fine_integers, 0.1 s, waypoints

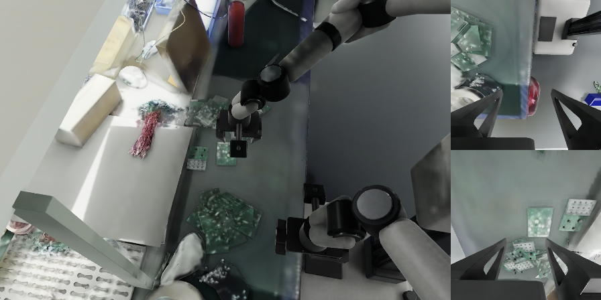R 481 -100 68, -1 1 -100, 99 13 -1, 73. L 295 192 140, -3 2 -100, -100 -4 3, 89. Camera 435 379 821, 9 -50 -86, -98 -18 0
48144,-9954,6831,-20569,-23549,10,7305,29542,19202,13951,22557,-21723,-505,8912

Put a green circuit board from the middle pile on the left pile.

50361,-9124,6047,-20612,-23599,28,7463,29754,19137,14050,22557,-21723,-505,8906
